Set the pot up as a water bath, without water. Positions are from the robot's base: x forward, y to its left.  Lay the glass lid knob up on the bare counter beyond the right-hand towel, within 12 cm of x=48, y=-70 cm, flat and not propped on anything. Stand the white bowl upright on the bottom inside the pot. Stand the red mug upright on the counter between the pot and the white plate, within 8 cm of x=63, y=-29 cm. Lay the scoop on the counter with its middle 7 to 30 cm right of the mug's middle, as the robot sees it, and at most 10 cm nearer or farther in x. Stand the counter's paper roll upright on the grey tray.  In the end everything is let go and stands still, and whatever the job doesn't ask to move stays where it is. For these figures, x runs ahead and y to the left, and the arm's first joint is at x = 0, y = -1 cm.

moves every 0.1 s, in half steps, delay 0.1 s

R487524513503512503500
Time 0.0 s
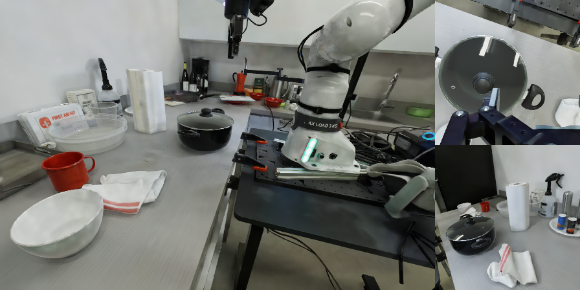C527 R512502414501600492507492401088e619415371

R475548524505524507500
R465570536506534508500
R464582543506540508500
R463584548506542508500
R462584549508544506500
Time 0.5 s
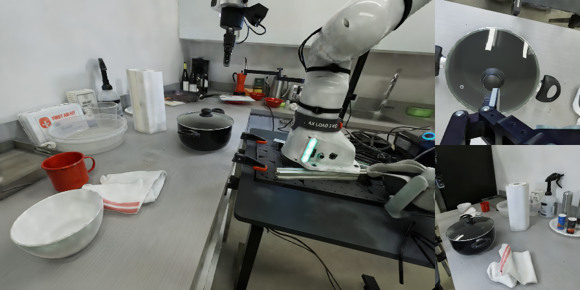C527 R507510418495600495492495400088e614412371

R462584549508544506500
R462584549509544508500
R466580547508540506500
R470572543509536505500
R474560538507530504500
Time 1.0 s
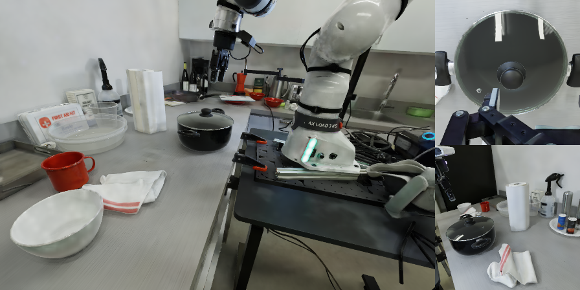C527 R499525425488599501467497406088e600406374

R483542527506522502500
R485534524504518501500
R488528521504516501500
R488524521504516501500
R489522520504514501500
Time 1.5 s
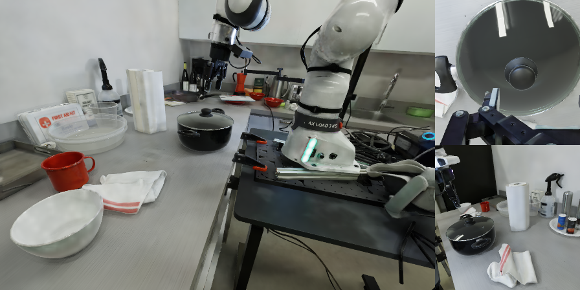C527 R496532429486599505455498410088e589403378

R489520520504512501500
R489518520504512501500
R489518520504510501500
R490518518504510501500
R492512516504508501500
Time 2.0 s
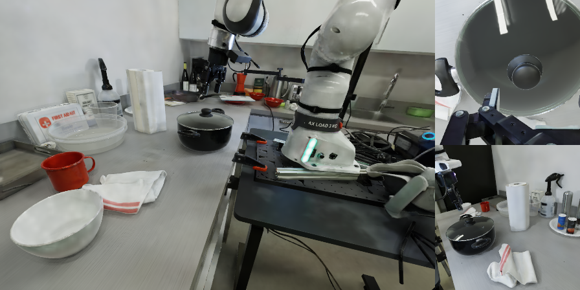C527 R494536430485599507450499414088e584402379

R496508515503506500500
R497502513
R498500512
R495498512
R495498512
R497498510
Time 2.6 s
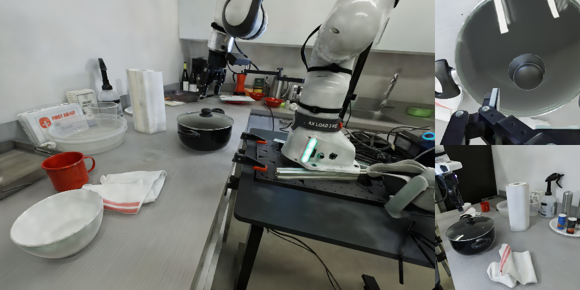C527 R494537431485599508448499415088e582402380

R499500507
hold
hold
hold
hold
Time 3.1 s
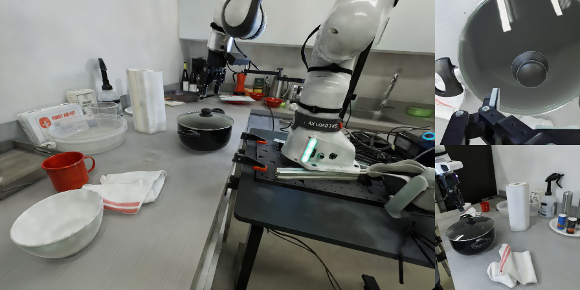C527 R494537432485599509447500415088e580402381

hold
R494520501500500500494
R490542502500500500494
R490558502500500500489
R490564502500500497494
R492560501500500497495
R492540501
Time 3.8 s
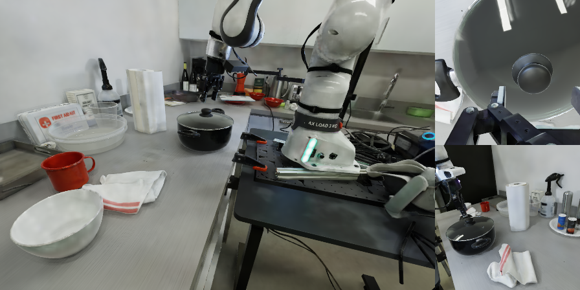C527 R492544433485598510447500415075e574402384

R490532502498500499494
R490524502500500500494
R492522501
R493522499
R491522498
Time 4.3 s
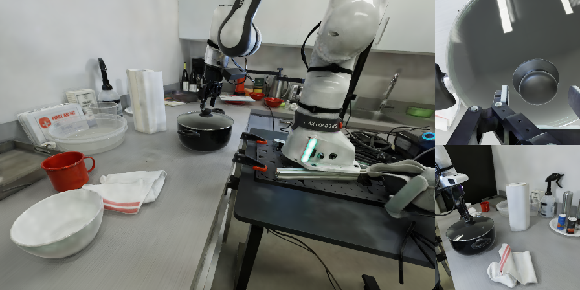C527 R492550434486598510447501415070e566403387

R491520498
R491518498
R491512498
R494506498
R494502498497502500460
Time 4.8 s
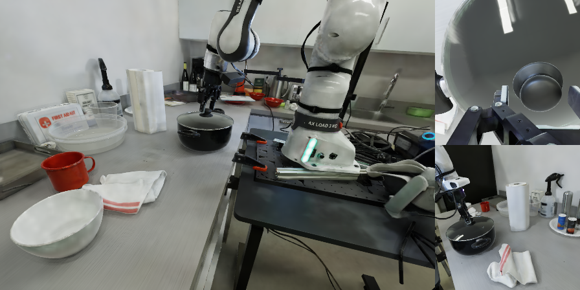C527 R491553434486598510448501415070e562404389

R495500496499502502460
R495500496499500502460
R497500495499500502460
R498500496497500500460
R500500497497500500460
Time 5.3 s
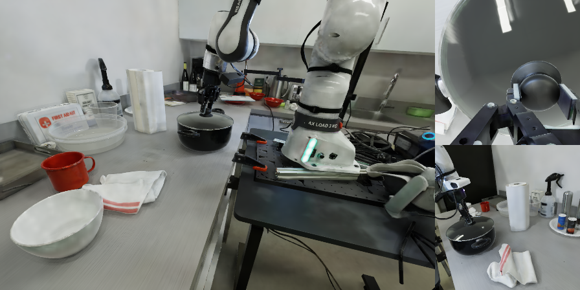C527 R490553434486598510447501415046e561404390

R501500498500498500460
hold
R501488498
R501476498
R500464500
R502452501
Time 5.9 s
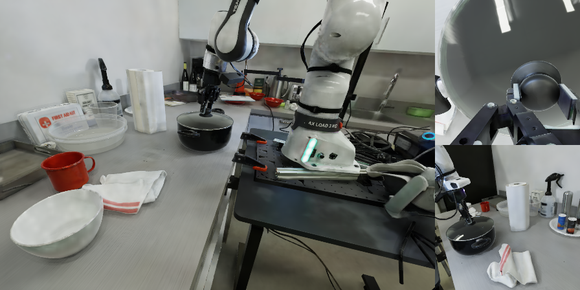C527 R490553434485598509447500415046e561404389

R502424510
R503400518
R505386535
R508380553
R510406547
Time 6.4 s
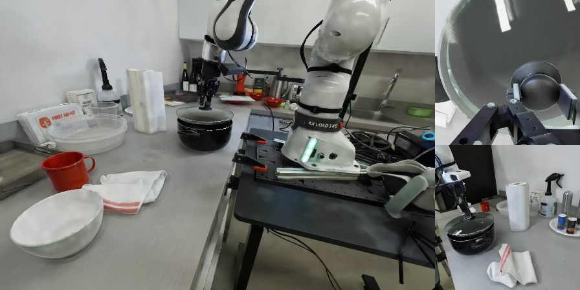C527 R489544435486599508447499415046e569402386

R514434537
R513460521
R514474514
R513476513
R511476515
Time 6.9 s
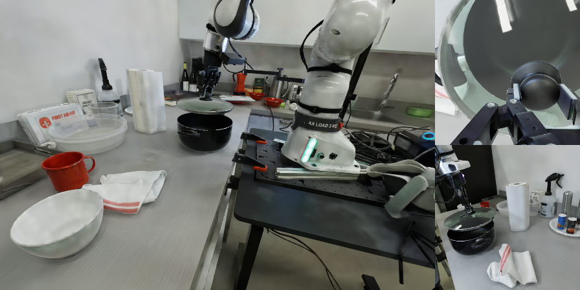C527 R490537438485599508447499415046e576402384

R510476513
R505480509
R502486504
R500494500
hold
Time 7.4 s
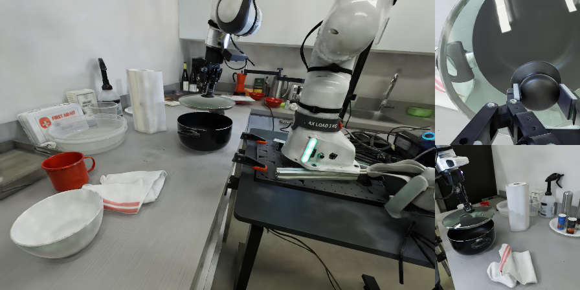C527 R491534440485598510447500415046e578402383

R500506497
R500506497
R498506499
R501506527498506499490
R504508558498512499490
R505508585498516499490
R503506603498518499490
R502508611497520500490
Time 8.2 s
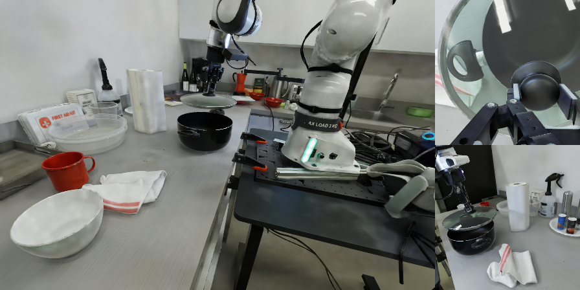C527 R493534446486598511444501417046e577402384

R499510611497520500490
R498510610497520500490
R496512608498520499490
R496512608498520499490
R496512608498520499490
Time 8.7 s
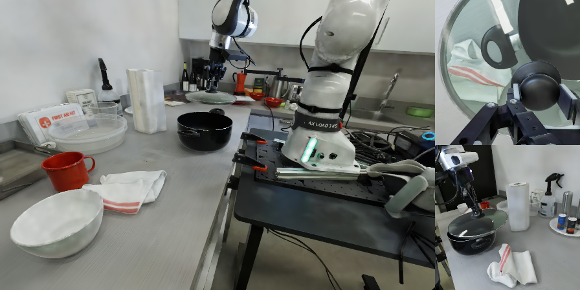C527 R495534465487598512434500425046e570403390

R498512610498520499490
R498514610498520499490
R499514611498520499490
R499516611498520499490
R498518612498520499490
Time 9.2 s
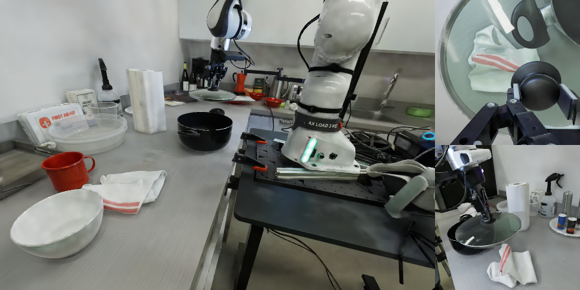C527 R496534483488598514426500433046e561405396

R498520612498520499490
R498522612498520499490
R500524614498520499490
R500526614498516499490
R498526615500514500490
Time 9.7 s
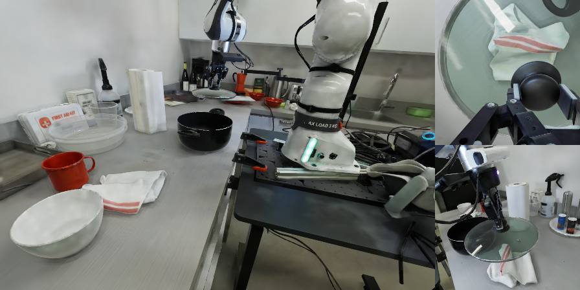C527 R498536500490598514418500442045e552410404

R498528615500512500490
R497530614500510500490
R495532613500508500490
R494534611500508500490
R491536612499508502490
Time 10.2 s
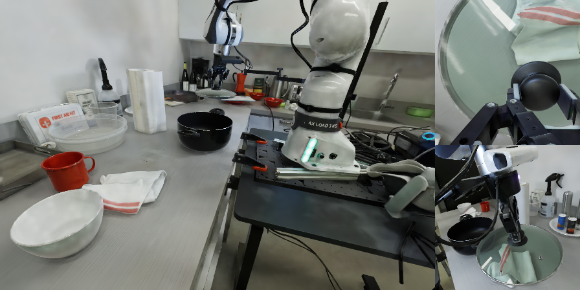C527 R500539519492598515415501448045e545417414

R491538612499508502490
R491542612499508502490
R491544612499508502490
R491546612499508502490
R490546613499508502490
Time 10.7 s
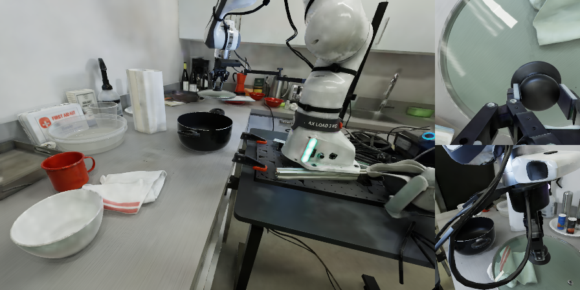C527 R502543536493599515412501452045e541427425

R490546613500508503490
R487546614500508503490
R486552611500508503490
R486556608502510501490
R484570601502510501490
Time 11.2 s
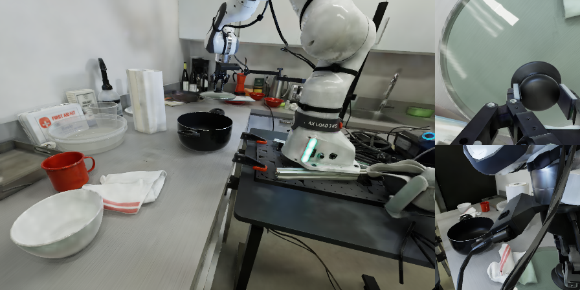C527 R504549553493599515410501456045e539441436

R484580595500510503490
R480596577500508503490
R479602560500506503490
R477584543500506503490
R476576529500506503490
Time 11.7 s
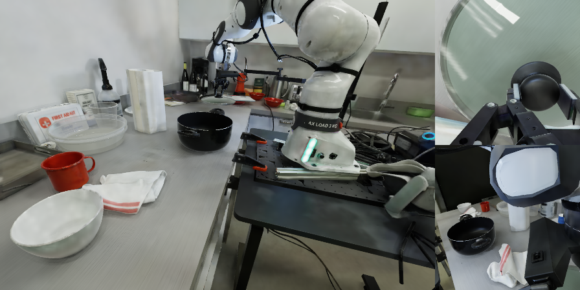C527 R506561566494599515409501458045e540458446

R473564520502506504490
R476556514502504504490
R478552511502504504490
R481546510502504504490
R481540510502506504490
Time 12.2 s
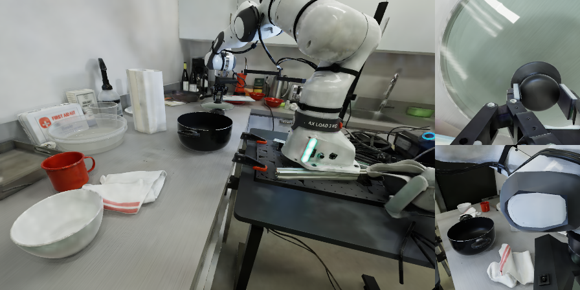C527 R505570567495599514409501458045e540468449

R483538512503506505490
R481536510503506505490
R481536510505504504490
R481534510505504504490
R483534512505504504490
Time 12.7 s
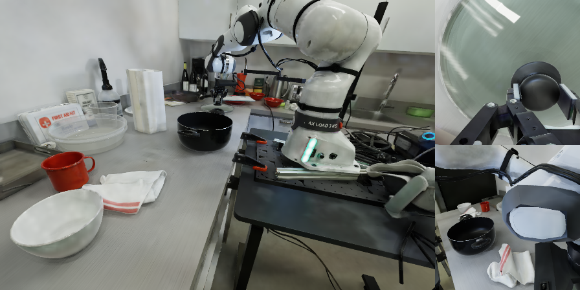C527 R505574567495599514409501458045e540470449

R483528512505504504490
R483524512505504504490
R483520512505506504490
R483518512505506504490
R483518512505506504490
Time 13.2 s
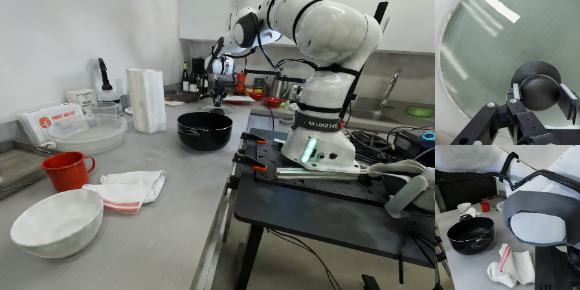C527 R505575567495599514409501458045e540472450

R484520510505504504490
R485518509505504504490
R489514507
R493508505
R497504500
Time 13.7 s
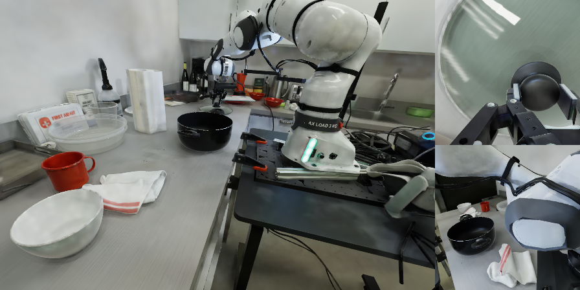C527 R503577569493599516408500460046e540474450

R498504499
R500504497
R500504497
R500504497
R500504497
R500504497
R500504497
R500504497
R500504497
R500504497
R501504496498500499519
R501504496498500499519
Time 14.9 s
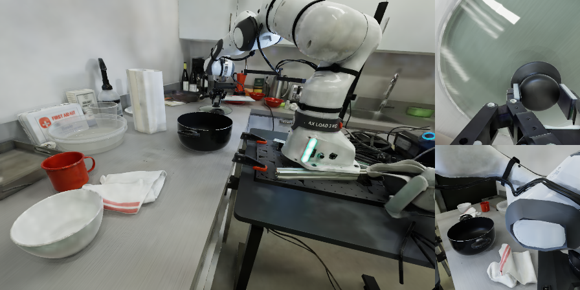C527 R502577569493598516408500460046e540475450

R501504496498498499519
R504502498500498497512
R507500501
R509496502
R506448502
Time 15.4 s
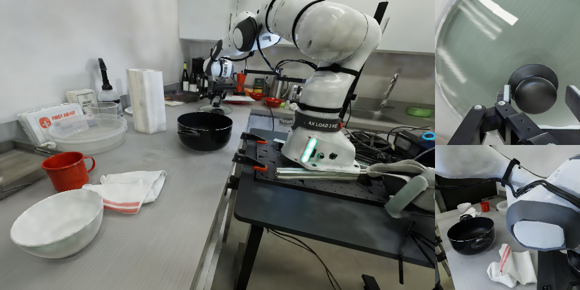C527 R502578568493598516408500460065e539474449

R504398501
R487362479502494501500
R471342450500488503500
R457348410499480502500
R450362384499476502500
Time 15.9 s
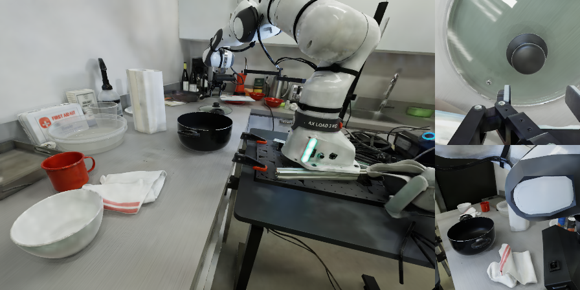C527 R498560571491597521409500458065e538465447

R469408396497480500500
R471416391500478500500
R472414389502476501500
R463400381504472501500
R451386371505470504500
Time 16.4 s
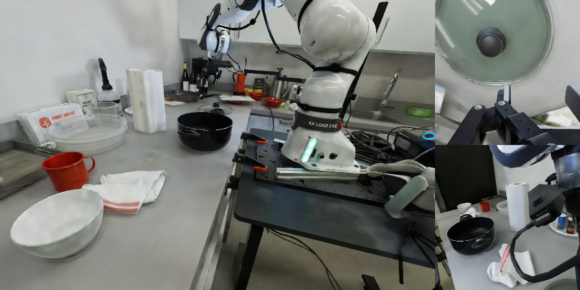C527 R488541558486596522414499449065e536444437

R466412394503476503500
R465412391503476503500
R464410390503474503500
R459410389506472502500
R455408388506472502500
